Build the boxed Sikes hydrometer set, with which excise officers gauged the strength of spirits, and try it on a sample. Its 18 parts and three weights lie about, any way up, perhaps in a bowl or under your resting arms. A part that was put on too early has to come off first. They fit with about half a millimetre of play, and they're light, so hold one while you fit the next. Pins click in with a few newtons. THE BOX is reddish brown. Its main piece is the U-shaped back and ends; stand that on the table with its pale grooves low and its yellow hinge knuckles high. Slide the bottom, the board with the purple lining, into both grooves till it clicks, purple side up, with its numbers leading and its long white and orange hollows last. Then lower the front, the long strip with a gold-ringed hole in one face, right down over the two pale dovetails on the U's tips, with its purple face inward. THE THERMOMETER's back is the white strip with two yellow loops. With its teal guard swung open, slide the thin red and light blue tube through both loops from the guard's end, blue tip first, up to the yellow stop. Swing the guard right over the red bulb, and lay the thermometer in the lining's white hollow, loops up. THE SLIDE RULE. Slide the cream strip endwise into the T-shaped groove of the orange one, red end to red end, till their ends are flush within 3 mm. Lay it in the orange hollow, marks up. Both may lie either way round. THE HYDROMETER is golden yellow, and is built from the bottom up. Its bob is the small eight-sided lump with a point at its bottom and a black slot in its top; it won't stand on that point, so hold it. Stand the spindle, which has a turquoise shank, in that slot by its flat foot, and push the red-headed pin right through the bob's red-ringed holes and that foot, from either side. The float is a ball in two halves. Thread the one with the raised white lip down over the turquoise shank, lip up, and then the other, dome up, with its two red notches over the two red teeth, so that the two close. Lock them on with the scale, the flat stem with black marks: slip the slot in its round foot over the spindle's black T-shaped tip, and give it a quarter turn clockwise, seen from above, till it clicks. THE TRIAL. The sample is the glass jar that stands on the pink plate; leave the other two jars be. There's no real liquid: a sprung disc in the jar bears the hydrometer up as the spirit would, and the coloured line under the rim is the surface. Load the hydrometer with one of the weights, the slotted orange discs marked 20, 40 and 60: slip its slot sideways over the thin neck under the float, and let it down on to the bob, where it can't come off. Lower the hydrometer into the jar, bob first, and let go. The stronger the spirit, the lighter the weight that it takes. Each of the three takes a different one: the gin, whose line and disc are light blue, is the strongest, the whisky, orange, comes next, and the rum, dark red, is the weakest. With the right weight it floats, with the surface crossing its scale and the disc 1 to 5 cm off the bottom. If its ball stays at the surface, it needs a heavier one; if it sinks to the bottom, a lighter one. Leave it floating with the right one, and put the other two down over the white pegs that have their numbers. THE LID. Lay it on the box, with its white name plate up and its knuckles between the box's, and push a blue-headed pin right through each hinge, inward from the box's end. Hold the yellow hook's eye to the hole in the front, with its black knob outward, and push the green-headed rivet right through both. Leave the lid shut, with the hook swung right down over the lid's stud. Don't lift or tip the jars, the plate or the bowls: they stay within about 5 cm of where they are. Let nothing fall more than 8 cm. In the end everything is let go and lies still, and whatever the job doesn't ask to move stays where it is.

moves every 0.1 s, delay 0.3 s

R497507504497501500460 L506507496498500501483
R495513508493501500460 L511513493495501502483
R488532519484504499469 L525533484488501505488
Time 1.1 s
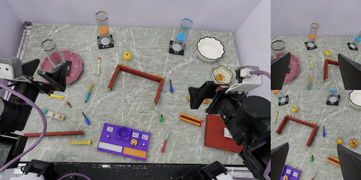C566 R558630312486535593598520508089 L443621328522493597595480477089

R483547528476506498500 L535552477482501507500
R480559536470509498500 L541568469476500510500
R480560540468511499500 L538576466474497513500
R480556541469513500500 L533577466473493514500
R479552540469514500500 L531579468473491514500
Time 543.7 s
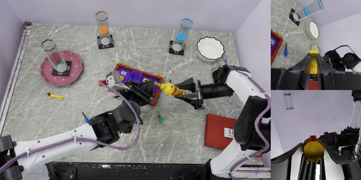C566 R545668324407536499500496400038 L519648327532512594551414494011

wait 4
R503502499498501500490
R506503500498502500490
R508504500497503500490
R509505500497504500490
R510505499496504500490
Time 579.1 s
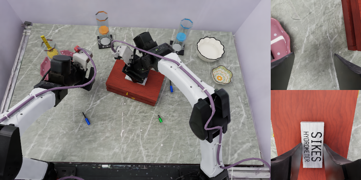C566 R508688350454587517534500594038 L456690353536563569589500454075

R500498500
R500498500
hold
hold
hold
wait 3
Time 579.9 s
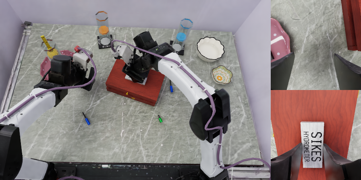C566 R507687350454587517534500594038 L456690353536563569589500454075

hold
R500503500499500499490
R500504500
R500505500
R501507500498500499490
R500507500
R500507500
R500507500
R500506500
R500507500
R500507500
R500508500
R501508500
R501508500
R501508499
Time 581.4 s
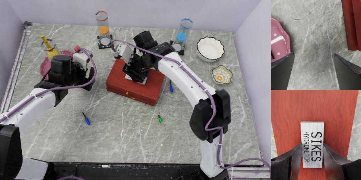C566 R507687350454587517534499594038 L456690353536563569589500454075

R501505499
R500502499
hold
hold
R500503500
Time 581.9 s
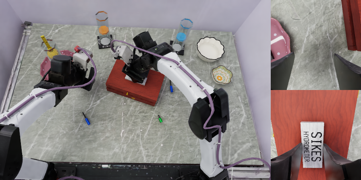C566 R507688350454588516534500594038 L456690353536563569589500454075

R500505500
R500507500499501499490
R500509500
R500510500498501499490
R500510500
R500511500
R500511500498501499490
R500508500
R501506500
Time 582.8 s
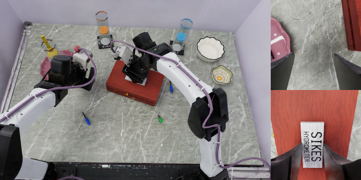C566 R507690350455588515533501594038 L456690353536563569589500454075

R501505500
R501505500
R501505500
R501505500
R501505500
R501505499
R500502499
R500502499
R501503499499501499518 L501501493500495500462
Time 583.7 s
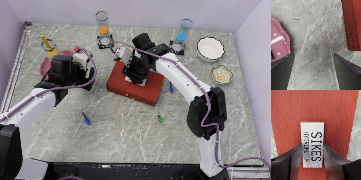C566 R507692350455588514533502594038 L456690353536563569589500454075

R501502499499500499518 L501501485499491500462
R500502499499500499516 L503503464499478499472
L504501450501467499500
R500492500 L502502437501456499500
R500484499 L499501435502448499500
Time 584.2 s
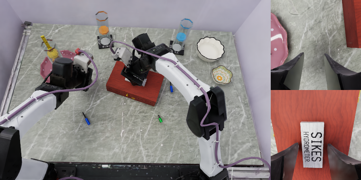C566 R507692350455588514534502594054 L457692347532565569591500459037

R500466499 L491504440501446499500
R501449497 L483509443499446500500
R513454496503507501500 L477512448498449502500
R527468493503515502500 L475510452499453504500
R543494487503525503500 L479503461501459505500
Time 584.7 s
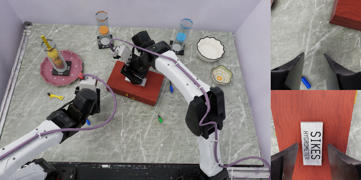C566 R506686352455588515534502594054 L465692321503565576600496500037

R547496494509531506500 L481499467503464505500
R551496505518539509500 L480497477503472505500
R550495513524544511500 L480496484503479505500
R555499516527550513483 L482494493504486506500
R560502518529555513483 L485493498503491506500
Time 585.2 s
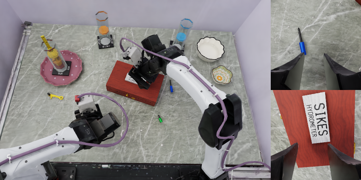C566 R520687342461589522556504583054 L464696305473568568592497540037

R560501521529555513487 L489493501503495507500
R562502521527554511500 L491493503503497506500
R555506518520545507500 L492493504502498507500
R550509513514537503500 L492493504502499507500
R537506509510527501500 L493494503502500506500
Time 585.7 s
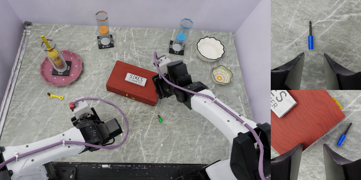C566 R539692340473574562592500540038 L461696302466568565586495551037

R522493512511518502500 L494496502501500505500
R513488512511512502500 L496498501
R510487510509508501500
R508489508508506500500
R508489506507504500500
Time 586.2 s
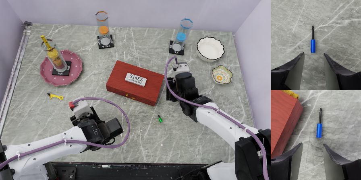C566 R551698340493570571600500510038 L459694303461564566586499551037

R507490506506504500500
R507491505506503499500
R506490505505503500500
R504491504505502500500
R502493503503501500500
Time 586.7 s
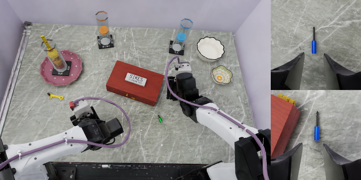C566 R552697341495568573600500507038 L459694303461564566586500551037

R501497501
hold
R500502499
R500502499
R500502499
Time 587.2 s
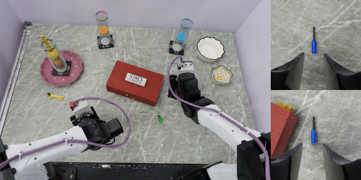C566 R553694342497564577600500504038 L459694303461564566586500551037

R500502499
R500502499
R500502499
R499502499
R499502499
R499502499
R499502499
R499502499
R499502499
R499502499
R499502499
L499503499496500497494
L499505500492499494494
R500508501499500500494 L498510500489499492495
R500514503499499500494 L497512500487499491500
R500520504499499500495 L498515500490501493500
R499521507 L499517498493502495500
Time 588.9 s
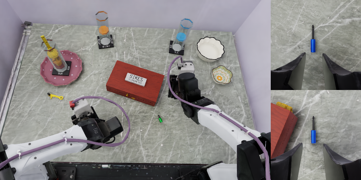C566 R553695342497564577600499504036 L459696304462569562585499553032

R499513507503499501500 L499515497495503498500
R498508509504499501500 L496517496496502500500
R498504510505499502500 L495517498
R498503510505499502500 L493519498
R499505508504499502500 L492519497
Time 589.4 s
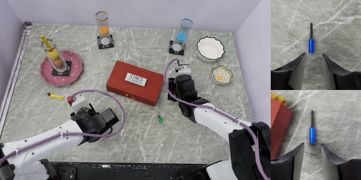C566 R554703342498568574600498505031 L460699305467576556585498553032

R499504507503499501500 L492517498
R498504507503499501500 L492516498
R498502507503499501500 L493513497
R498501506503499501500 L493512497
R499501506503500501500 L493512496
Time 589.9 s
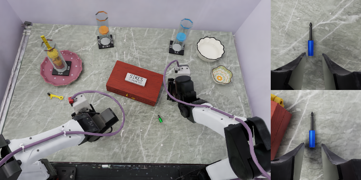C566 R554706344497567574600499505031 L459703305467576556585498553032

R499500505503500501500 L492511496
R499500505 L491510495
R500500503 L492508495
R500500502 L492508495
R500500502 L492508495
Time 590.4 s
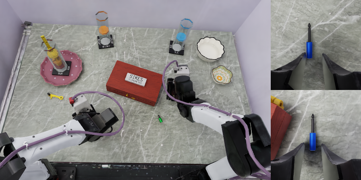C566 R553707345497566575600499505031 L459705306468576556585497553032

R500500502 L492508494
R500500502 L492507495
L495504497
L498501499
hold
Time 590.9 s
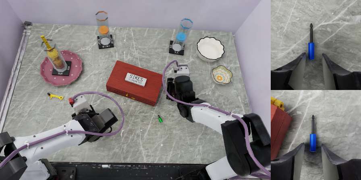C566 R553707345496565576600499505031 L458707305466577555585500553032

hold
hold
R501500500500500500469 L500499500501500499468
R501500500500500500469 L500499500501500499468
R500501500500500500481 L500499500501500499479
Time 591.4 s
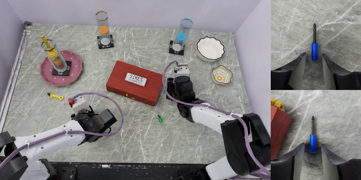C566 R553707345496565576600499505031 L457707305466577554585500552032

R499501499500499500491 L501499500501500500490
R499501499500499500491 L500499500500500500490
R499501499500499500491 L501499500500500500490
hold
hold
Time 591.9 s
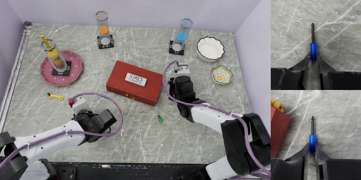C566 R554707346496564577600499505010 L457707305466577555585500552010

hold
hold
hold
L501499501
L501499502
L501499502
L501499501
L501499501
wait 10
R501492499 L502490500
R500484499 L503482500
R501466500499497500491 L502464504501503500490
R501449501500493500491 L497452505501505502490
R501447509502477501491 L495461516502517506490
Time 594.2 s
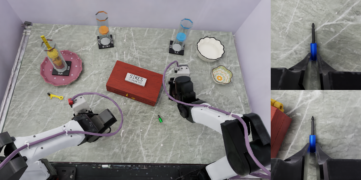C566 R553707345496564577600499506010 L458706305467577555585499552010

R501451518504462501491 L495475527503529512490
R502470518504449500491 L494494536504538516490
R498483515503440499491 L501503544505544517490
R491490512503434500491 L507506550507549517490
R488491510503432501491 L514502557510554515490
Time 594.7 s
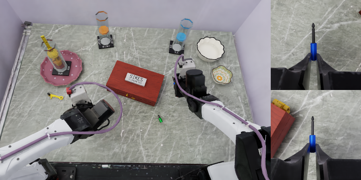C566 R558696347479566572596500528010 L459691313477572565593497536010

R487490507504437503491 L519500564512559514490
R487491502504442504491 L521501568513564515490
R481498495503456504491 L524501570514568515490
R476504492502469505491 L527499570516570515490
R478503490501481505491 L531491572518572513490
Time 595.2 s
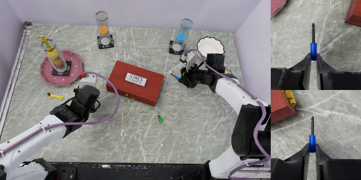C566 R561697354440568542557499582010 L459693332504567574598513482010

R481498496502489505491 L534484574521573511490
R484491502503493505491 L533483572521574510490
R487487504503496504491 L530489565519573511490
R490487504503497504491 L527497552515570511490
R490487504502497504491 L525504539511566511490
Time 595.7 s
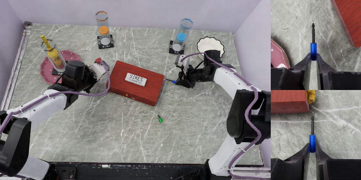C566 R557703352431568526536500593010 L464695359545563563558533425010

R491487505503497504491 L523511524507558509490
R491487505503497504491 L521515514504552508490
R492488504502498504491 L522524496499539504490
R494490504502498503491 L523530484496528501490
R497494501 L520530475494517498490
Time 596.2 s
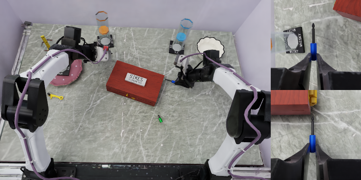C566 R556702352430566526535500594010 L471692385569564534492553416010

R499497500 L519523479495511496490
L516514485496507495490
L516513486496506495490
L515512487496506495490
L514512488496505495490
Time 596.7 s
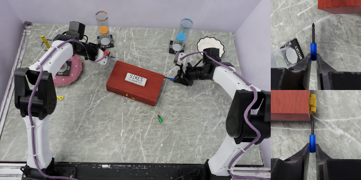C566 R554699353428564526533499594010 L473698384570568521473552419010

L513512488496505495490
L513511488496505494490
L512510489496504495490
L509508493497503496490
L505504497499502497490
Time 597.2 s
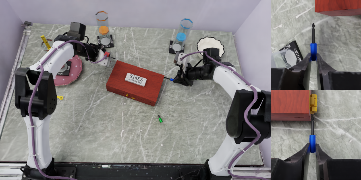C566 R554699353428564526533499594010 L474699383571568519472552419010

hold
L500498501
L498498502
L498498502
L498498501
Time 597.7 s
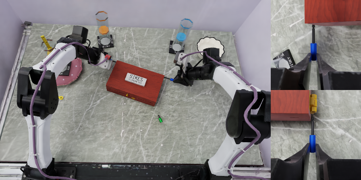C566 R554699353428564526533499594010 L477701380575565514471550418010

L498499501
L498499501
L498499501
L498499501
L498499501
L498499501
hold
R498500501 L502498500
R496500502500499499491 L505497499
R496500502 L504497499
R497500502 L503497499
R499503499 L503497499
R500505497 L503497499
R500506497 L503496500
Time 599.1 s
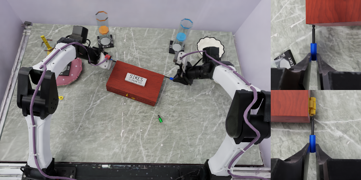C566 R553698354427563526532498595010 L477701381575565515472551419010

R500505497 L503496500
R500505497 L502496500
R500505498 L501496500
R500505498 L500496501
R500504499 L499496501
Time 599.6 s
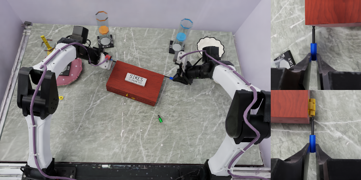C566 R553698354427564526532498595010 L478701380575565514471551419010

L499496501
L499496501
L499496501
L500496501
L500496501
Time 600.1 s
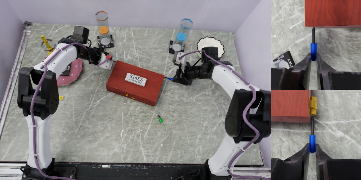C566 R553699354428565525532499595010 L478701380574565514472550418010

L500497500
hold
hold
hold
hold
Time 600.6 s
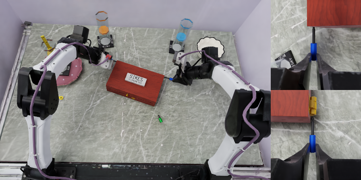C566 R553699354428565525532499595010 L478700380574565515472551419010

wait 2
R498500500 L502501499500501500490
R497499500501499501491 L503501499
R497499500 L503501499
R498499501 L503501499
L502501499
hold
R497499501 L503501499500502500490
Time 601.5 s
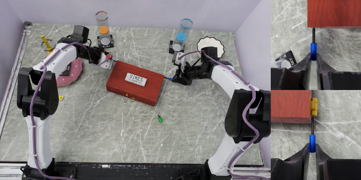C566 R553699354428565525532499595010 L478700380574565515471551419010

R496499502 L504500499
R495499503501499501491 L506500499
R494499504 L506500499
R495499504 L505500500
R495499504 L504500500
R495498503 L504500500
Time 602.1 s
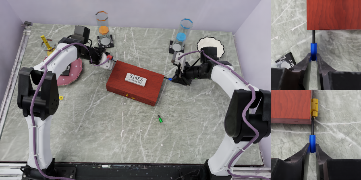C566 R552699354428565524531499595010 L479700380574565514471551419010

R495498503 L503500500
R495498503 L504500500
R495498503 L503500500
R496498503 L503500500
R496498502 L503500500
R498498500 L503500500
L502500500
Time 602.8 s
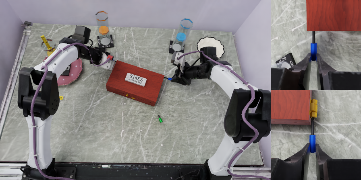C566 R552700355428564525531497595010 L479700380574566514471551419010

hold
hold
L502501500
L502501500
hold
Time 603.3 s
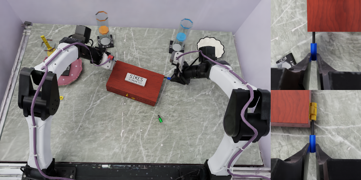C566 R551699355427564525531498595010 L479700380574566514470551419010

hold
hold
hold
hold
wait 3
R498499500500499500491 L502500499500501500490
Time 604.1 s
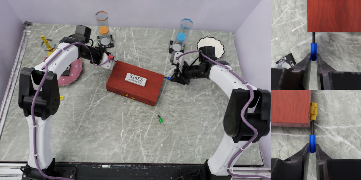C566 R551699355427564525531498595010 L480700380574566514470551419010

R495499500500498500491 L504500499
R494499501 L505500499501501500490
R493500502501497500491 L504501499
R492501503502497500491 L502501500501501501490
R491502504502497500491 L501502500
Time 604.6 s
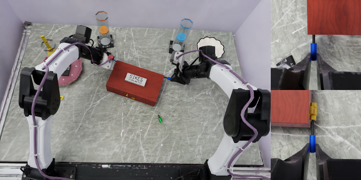C566 R551699355427564524531499595010 L482700379575565512469551420010

R491502504502497500491 L502502500
R492502504502497500491 L503502500
R494502503502497500491 L502502500
R495502502502498500491 L500502501
R495502502502498500491 L498502501
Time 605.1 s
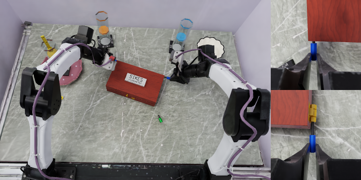C566 R550699355427564523530499595010 L483700379576564511468552421010

R495502502502498500491 L498502501
R496502502502498500491 L498502501
R496501502 L498502501
R497501502 L498502501
L498502501
L498502501
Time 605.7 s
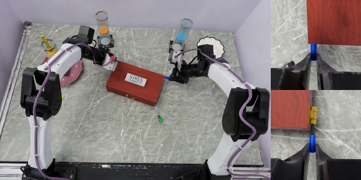C566 R549699355427564523529498596010 L484700379576564511468552421010

L498502501
L498501501
L498500501
L497500501
L497500501
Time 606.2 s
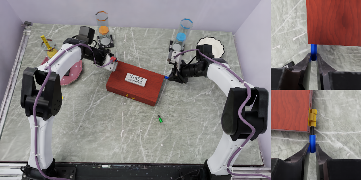C566 R548699356427564523528498596010 L484700379576564512468552421010

L497500501
L497500501
L498500501
L498500501
L498500501
L498500501
L498500501
L498500501
L498500501
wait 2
R499500500501502500491 L500499500
R498500500501503501491 L501499499500498502490
R495501500501505501491 L504499498501497502490
R493501500501507501491 L505498497501495503490
R493500500501506501491 L507498497501496503490
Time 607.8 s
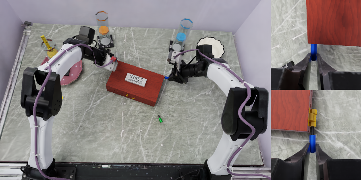C566 R548699356427564523528498596010 L484700379575565512468552420010

R492500501501505500491 L510499496501497502490
R493500501500504499491 L509499497
R492500502501503498491 L507499498
R484495503504499501491 L517496491500504497490
R478489504507496503491 L528494484498507494490
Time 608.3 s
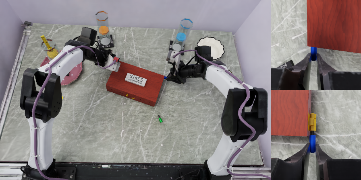C566 R546700356426562526533500594010 L485700378573567516471551419010

R472484504509494506491 L539492477497511491490
R465478504510491509491 L548490470496514488490
R467479504510492509491 L542490472495513489490
R468479503510492509491 L541490473496513489490
R469479503510492509491 L541490473496513489490
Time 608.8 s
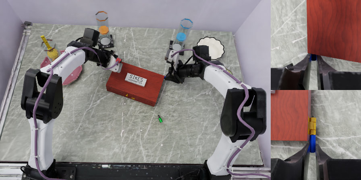C566 R545700357426562526533500594010 L487700377573567515470551419010

R469479503510492509491 L541490473496513489490
R475484503508494507491 L531492479497510491490
R481487503507496505491 L523493484497508493490
R485489503506497504491 L518494487498506494490
R488491503505498503491 L514495490498505495490
R491493503505498502491 L510496492499504496490
R493494503504499502491 L508496494499503497490
R493494503504499501491 L507496494499503497490
R495496502504500501491 L505497496499502497490
R496497502503500500491 L502497497500501498490
R498498502 L500497498
R500499501502501499491 L497498500500500499490
R501500501 L496498501
L497498500
L499498499
L500498499
L500498499
L500498499
L500498499
L500498499
L500498499
L500498499
L500498499
hold
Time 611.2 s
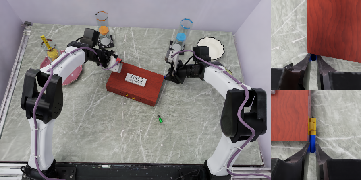C566 R545700356426562527533499594010 L487700377573567515470551419010

hold
hold
hold
hold
hold
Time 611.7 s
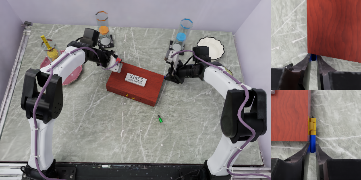C566 R545700356427562527534498594010 L487700377573566515470551420010

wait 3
R500500501500501500514 L500499499500500500514
R500500501500501500514 L500499499500500500514
R500500501500501500513 L500499499500500500513
hold
R501501497
R501501497
R501501497 L500502500
R501501497 L500502500
